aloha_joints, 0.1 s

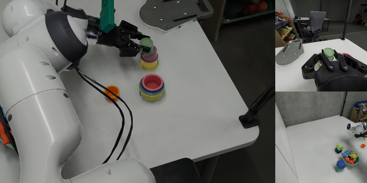R joints 8 73 -26 -73 -46 115 -46, 616 -333 122, -26 -89 -38, -96 28 -1, 45. Camera -251 -8 1152, 55 -19 -81, -32 -95 0
[0.145, 1.267, -0.459, -1.275, -0.802, 2.009, -0.798, 0.52]

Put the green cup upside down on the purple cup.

[0.115, 1.290, -0.455, -1.230, -0.807, 2.035, -0.840, 0.06]
